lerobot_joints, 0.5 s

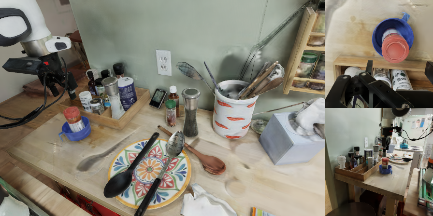R joints -3 -30 18 -159 11 133 -3, 356 86 181, 3 -1 -100, -13 99 -1, 80. Camera 35 -540 528, 68 44 -58, 49 -87 -8
{"j1.pos": -2.7, "j2.pos": -29.7, "j3.pos": 17.7, "j4.pos": -159.0, "j5.pos": 11.1, "j6.pos": 133.4, "j7.pos": -3.3, "grip.pos": 91}

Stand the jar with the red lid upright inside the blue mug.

{"j1.pos": -1.7, "j2.pos": -30.3, "j3.pos": 16.6, "j4.pos": -158.4, "j5.pos": 11.4, "j6.pos": 130.7, "j7.pos": -4.4, "grip.pos": 91}
